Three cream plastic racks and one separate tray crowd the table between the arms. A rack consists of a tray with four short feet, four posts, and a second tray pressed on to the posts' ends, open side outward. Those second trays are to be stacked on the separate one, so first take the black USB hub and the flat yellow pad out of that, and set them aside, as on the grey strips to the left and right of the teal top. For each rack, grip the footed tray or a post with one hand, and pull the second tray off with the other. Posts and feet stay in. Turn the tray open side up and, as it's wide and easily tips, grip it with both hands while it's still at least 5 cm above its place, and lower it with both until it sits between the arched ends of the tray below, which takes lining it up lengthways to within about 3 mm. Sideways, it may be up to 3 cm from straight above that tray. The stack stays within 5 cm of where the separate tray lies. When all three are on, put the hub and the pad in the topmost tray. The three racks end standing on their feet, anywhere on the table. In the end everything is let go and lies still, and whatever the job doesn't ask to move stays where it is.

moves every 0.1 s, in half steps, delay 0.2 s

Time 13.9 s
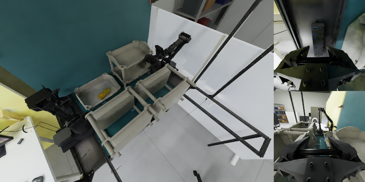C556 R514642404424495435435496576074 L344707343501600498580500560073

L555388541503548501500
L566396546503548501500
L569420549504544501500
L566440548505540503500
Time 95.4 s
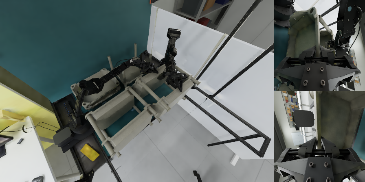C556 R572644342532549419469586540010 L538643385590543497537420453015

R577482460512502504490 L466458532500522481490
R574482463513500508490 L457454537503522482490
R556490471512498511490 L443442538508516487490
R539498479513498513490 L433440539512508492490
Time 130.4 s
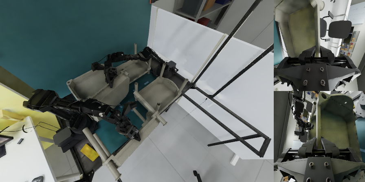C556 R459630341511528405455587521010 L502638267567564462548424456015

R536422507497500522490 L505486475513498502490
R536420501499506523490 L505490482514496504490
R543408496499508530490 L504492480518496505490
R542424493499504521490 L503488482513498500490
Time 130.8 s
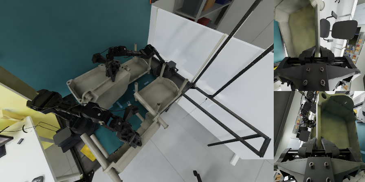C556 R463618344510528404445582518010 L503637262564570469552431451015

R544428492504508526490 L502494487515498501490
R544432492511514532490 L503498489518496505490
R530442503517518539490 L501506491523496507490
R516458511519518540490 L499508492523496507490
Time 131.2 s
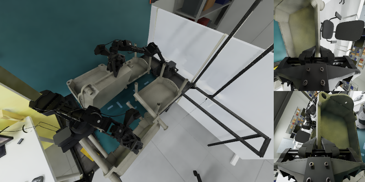C556 R468608343502531405436573523010 L503639260561576477557438446015

R492486521523518539490 L499506496523496505490
R473508528527518537490 L498506501520496504490
R458524533531518536490 L499510503521496506490
R452534535532516534490 L497510505521496506490
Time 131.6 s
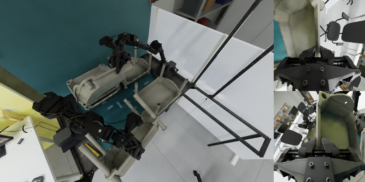C556 R470602344485541410424554537010 L503643259556582489562450440015

R449542536533516531490 L497512505521496506490
R447546536533516529490 L496512508521496506490
R447548538532514527490 L497514509521498506490
R447548538532514525490 L498516513521500508490
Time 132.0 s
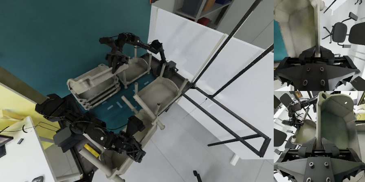C556 R461609350468553421420530552010 L502648260550587500567461436015

R446548541531514524490 L497520516522500510490
R446546541531514524490 L496520520520502510490
R447548538530514522490 L495526523521504512490
R445548539530514520490 L496530527521504512490
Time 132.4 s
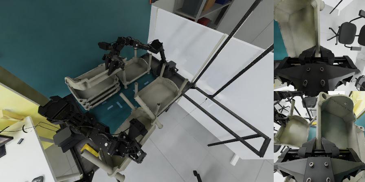C556 R452618356456561434422509561010 L502654262543590510570474433015

R444554535529512518490 L495538535522504516490
R442562529528512516490 L494546540523506520490
R441572526529512512490 L490556547522506522490
R442578521528512510490 L488562552523506524490
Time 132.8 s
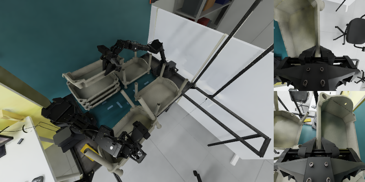C556 R444624362445564447426492567010 L500661265534592518569489428015

R445574518526510508490 L482564554521504525490
R448566515522508510490 L480562553521504525490
R453560511522508510490 L476562550521502525490
R453556509520508510490 L474560550521502525490
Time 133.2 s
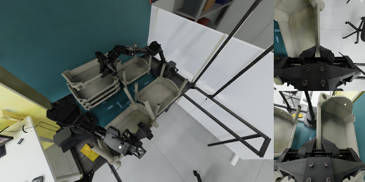C556 R435635366438568460431478569011 L498674273518594527566509425015

R454556507520508510490 L474560550521502525490
R457548504518508511490 L475560552521502525490
R456546502518508511490 L477558552523500524490
R458546501518506511490 L478558554524500522490
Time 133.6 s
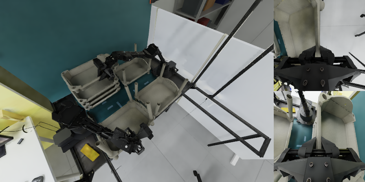C556 R428644368434569469435469569011 L494686280504593536562526426015

R471530501513504508490 L484536541518500515490
R479522501511504507490 L489532531513500508490
R484512501509504508490 L494532525513500506490
R485512501509502508490 L495536523512500504490
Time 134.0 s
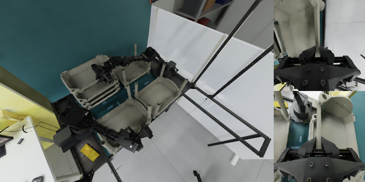C556 R423650368432569475438463569011 L492696285494590543558538428015

R489510499508502506490 L495520518509500503490
R492504501506502504490 L495516516506498500490
R496500499504500505490 L496516512
R496502499504500505490 L496516512
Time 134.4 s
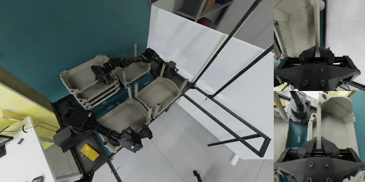C556 R422652368431569477439461569011 L491701287492588546556542429015

R496500499504500505490 L497514509
R498502501505500503490 L497512509
R498504501 L499510509
L497510509
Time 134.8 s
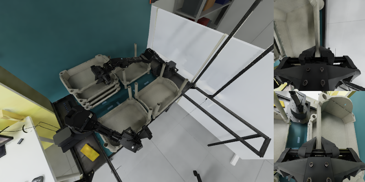C556 R421651368430568477439460569011 L491705287491588546556543429015

L497508509
L496504508
L494504508
L494504506
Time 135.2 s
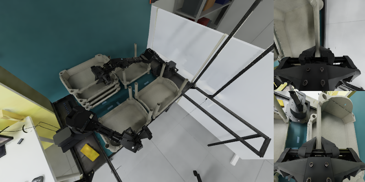C556 R421652368430568478439459568011 L491706287492588546556542429014

L492504509
R500496500 L492504509
R499496503 L492504507
L494502506
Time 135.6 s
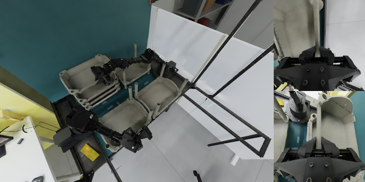C556 R421652368430568479439459568011 L492706288493588547556542429014

L495502504
L495502504
L495502504
L494502502
L497502503
L496502501
L494502502
L494502502
L497502503
L496502501
L496502501
L494502502
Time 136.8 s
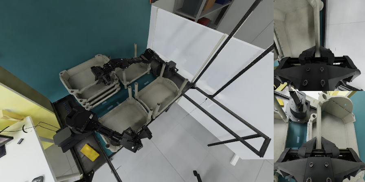C556 R421652368430568479439459568011 L492706288493588547557543430014

L494502502
L495502504501500502524
L494502502503500501524
L499478490503500501519
L505448475
L505424469499496496500
L501408466495494491500
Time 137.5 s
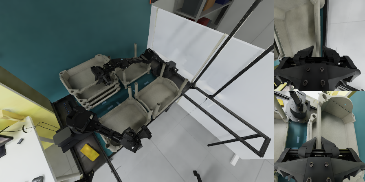C556 R421652368430568479439459568011 L490707288490587548557545431037

L499400471494492489500
L491398484492486488500
R500500500501500502490 L480400496492482488500
L475400506492480488500
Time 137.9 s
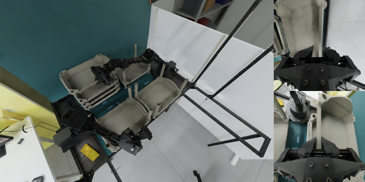C556 R421652368430568479439459568011 L489696284488588547560544433037

L483422506494486489500
L478428518494484489500
L468428525495482491500
R502496499 L459418535493478492500
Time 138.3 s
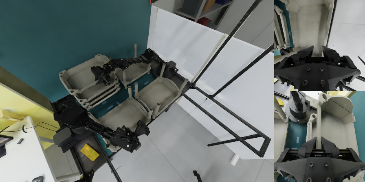C556 R421652368429568479439458568011 L484683285487590542568539438037

R500492500 L470438529496484493500
R501490497501498502490 L466444530496486493500
R502492499 L459444535496484493500
R502492499 L453434543496480493500
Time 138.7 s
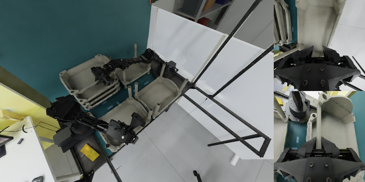C556 R421653368430568479439458568011 L479673289485591538575535445037

R500492500 L464450533496484495500
R501494497501500504490 L461454534496484495500
R501496497 L456452538496484495500
R503498497 L448442547496480495500
